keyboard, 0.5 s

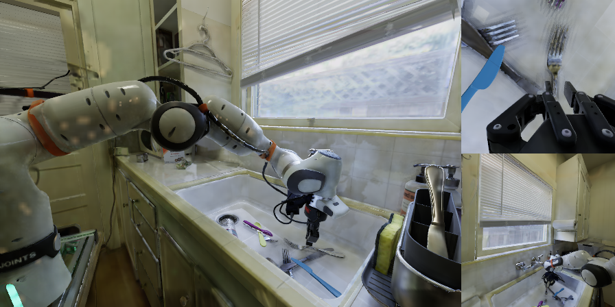R 290 445 629, -3 98 20, 32 -18 93, 21. Camera 494, 0 18 98, 100 0 0

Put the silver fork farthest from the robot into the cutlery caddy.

> f13 w1
